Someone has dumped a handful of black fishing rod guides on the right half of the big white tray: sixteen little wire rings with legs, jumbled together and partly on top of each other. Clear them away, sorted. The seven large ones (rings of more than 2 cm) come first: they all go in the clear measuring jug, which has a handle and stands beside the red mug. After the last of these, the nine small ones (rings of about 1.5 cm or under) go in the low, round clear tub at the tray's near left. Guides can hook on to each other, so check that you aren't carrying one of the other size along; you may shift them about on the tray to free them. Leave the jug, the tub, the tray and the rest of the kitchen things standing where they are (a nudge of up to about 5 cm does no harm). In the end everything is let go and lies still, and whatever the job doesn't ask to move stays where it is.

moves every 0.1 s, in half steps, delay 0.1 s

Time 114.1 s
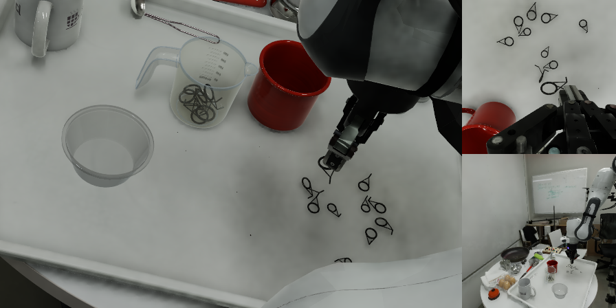C549 R567654379500600500451500413001e559498312

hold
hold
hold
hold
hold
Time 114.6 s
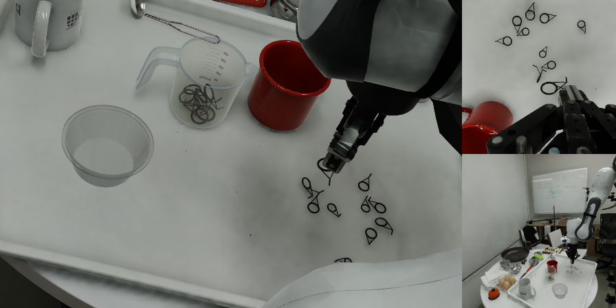C549 R567654378500600500452500412001e559497311

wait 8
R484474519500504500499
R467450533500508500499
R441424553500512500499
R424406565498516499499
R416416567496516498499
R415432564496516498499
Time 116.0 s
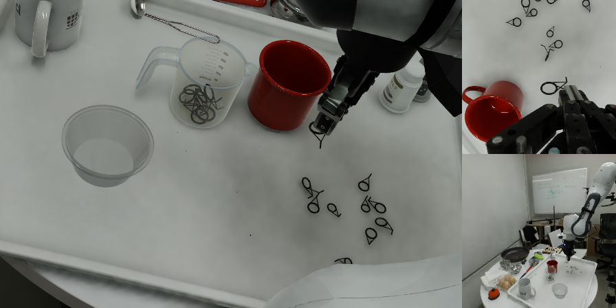C549 R559643387499600502448502414001e555495308

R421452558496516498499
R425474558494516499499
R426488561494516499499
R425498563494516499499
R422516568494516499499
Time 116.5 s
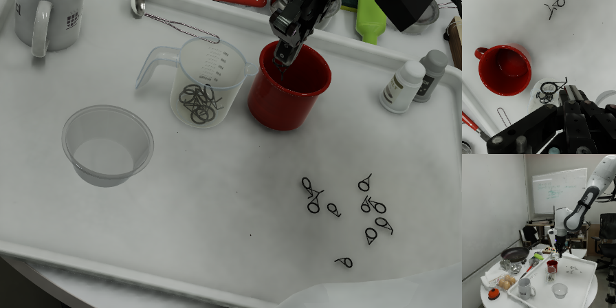C549 R546635397500600503443502418001e551494307

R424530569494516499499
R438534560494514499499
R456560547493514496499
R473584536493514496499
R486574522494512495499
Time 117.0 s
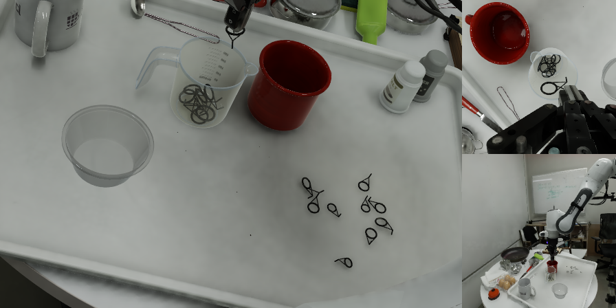C549 R534639406498600502437500422001e549499316

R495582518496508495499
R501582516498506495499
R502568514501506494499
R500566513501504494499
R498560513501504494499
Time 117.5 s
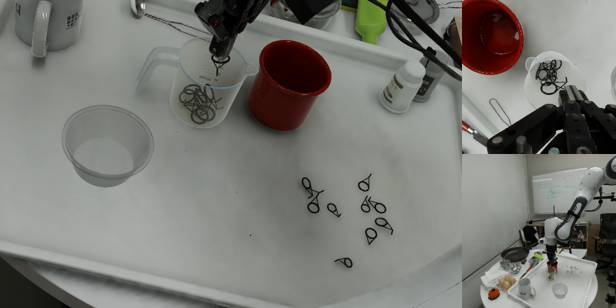C549 R534651406498600500435498424001e549505323

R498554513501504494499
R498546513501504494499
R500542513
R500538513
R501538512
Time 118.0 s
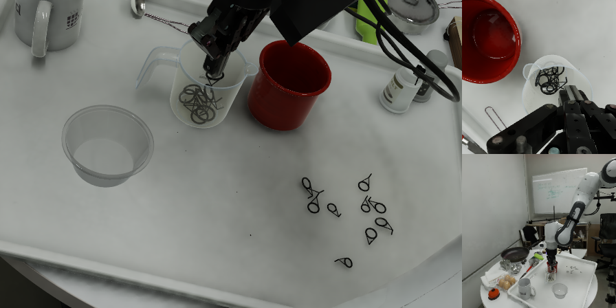C549 R534657407498600500435499424001e549508327

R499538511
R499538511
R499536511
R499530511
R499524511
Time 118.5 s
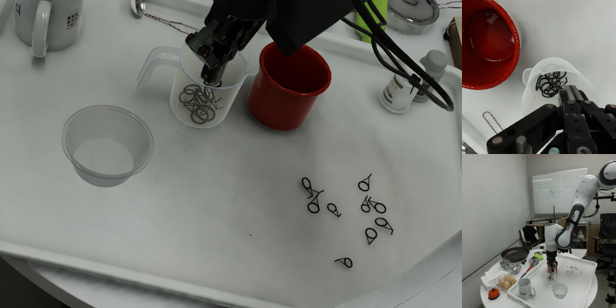C549 R534660407498600500435499424001e549510329

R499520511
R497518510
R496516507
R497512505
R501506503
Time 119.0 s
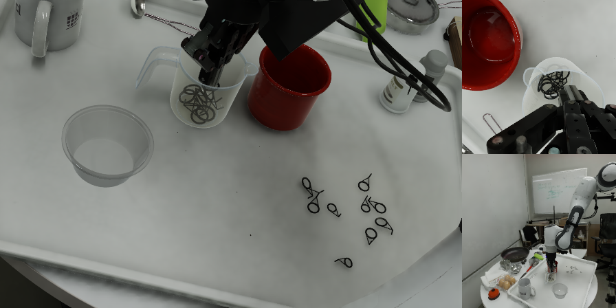C549 R533662407500600500434500425001e548512331

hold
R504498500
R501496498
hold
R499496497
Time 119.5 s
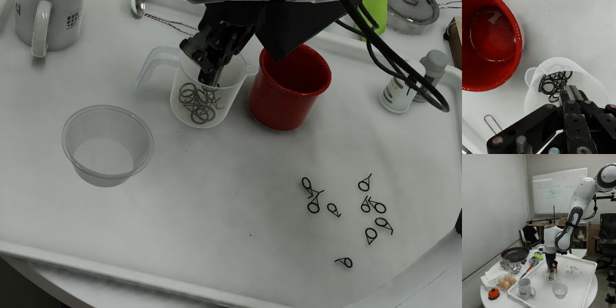C549 R534663408501600500434501425001e548513331

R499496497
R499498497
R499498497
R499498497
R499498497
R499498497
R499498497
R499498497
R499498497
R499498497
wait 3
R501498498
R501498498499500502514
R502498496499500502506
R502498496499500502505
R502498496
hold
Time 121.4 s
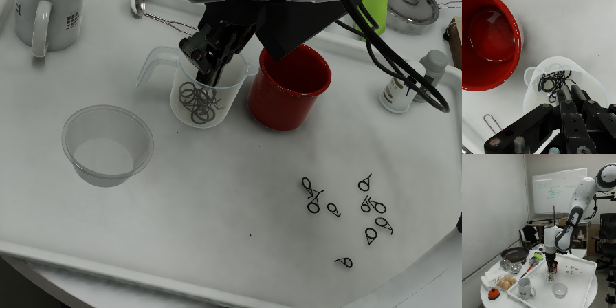C549 R534663408500600500434500425007e548512331

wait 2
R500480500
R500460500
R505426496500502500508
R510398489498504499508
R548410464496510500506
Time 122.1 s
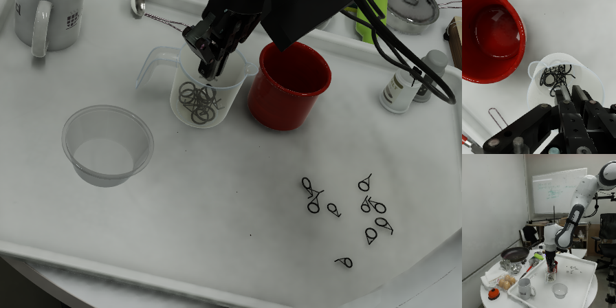C549 R534656409500600502433501426016e549509327

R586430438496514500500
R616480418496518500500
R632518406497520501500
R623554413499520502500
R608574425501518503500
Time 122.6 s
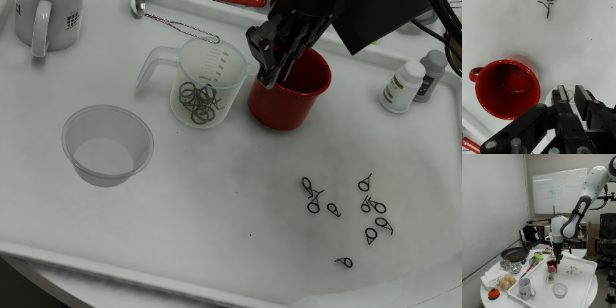C549 R554650396501600499426500433016e554502319

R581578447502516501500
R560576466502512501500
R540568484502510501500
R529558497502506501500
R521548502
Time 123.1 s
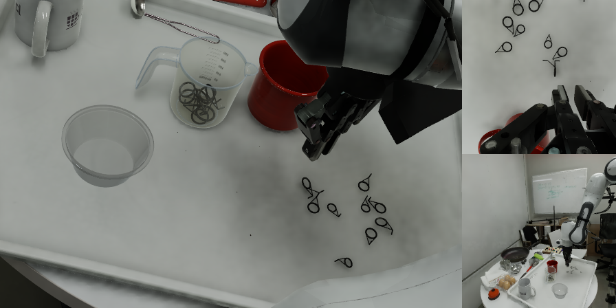C549 R565661387500600499421500439016e559504320

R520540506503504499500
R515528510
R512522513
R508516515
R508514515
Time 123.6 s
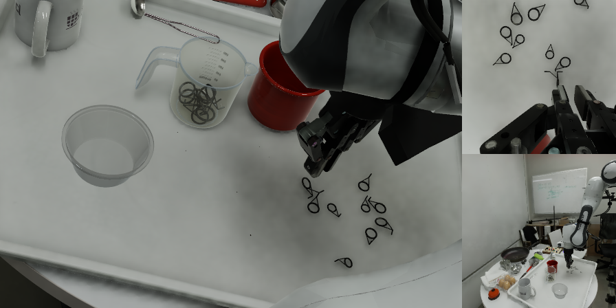C549 R567665385500600499419499441016e560506323

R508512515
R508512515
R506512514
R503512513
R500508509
